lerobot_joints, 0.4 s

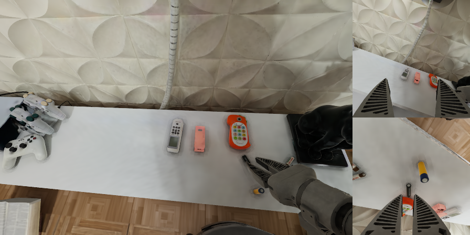R joints 2 -38 -80 -108 -83 33 53, 537 38 46, 53 28 -80, -46 89 0, 28. L joints 123 -18 -13 -166 -19 29 -12, 342 276 228, 92 2 -39, 14 -94 30, 119. Camera 408 233 565, 47 11 -87, 9 -99 -8
{"right_j1.pos": 1.5, "right_j2.pos": -37.5, "right_j3.pos": -80.5, "right_j4.pos": -108.2, "right_j5.pos": -83.3, "right_j6.pos": 33.5, "right_j7.pos": 52.9, "right_grip.pos": 23, "left_j1.pos": 122.5, "left_j2.pos": -17.6, "left_j3.pos": -12.5, "left_j4.pos": -165.6, "left_j5.pos": -18.8, "left_j6.pos": 29.3, "left_j7.pos": -12.1, "left_grip.pos": 99}

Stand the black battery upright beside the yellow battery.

{"right_j1.pos": 2.4, "right_j2.pos": -34.1, "right_j3.pos": -81.1, "right_j4.pos": -102.7, "right_j5.pos": -82.9, "right_j6.pos": 34.7, "right_j7.pos": 51.5, "right_grip.pos": 24, "left_j1.pos": 122.5, "left_j2.pos": -17.6, "left_j3.pos": -12.5, "left_j4.pos": -165.6, "left_j5.pos": -18.8, "left_j6.pos": 29.3, "left_j7.pos": -12.1, "left_grip.pos": 99}
